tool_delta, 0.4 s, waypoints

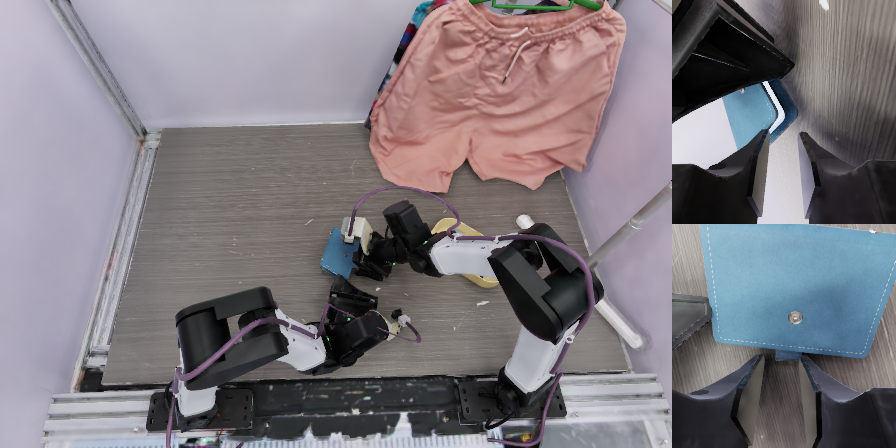R 41 885 393, -75 64 17, 22 0 98, 31. L -2 872 341, 17 45 87, -9 89 -44, 24. Camera 904, -1 87 49, 100 1 0

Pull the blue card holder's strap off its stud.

R499500499500500500499 L500504499498502502501
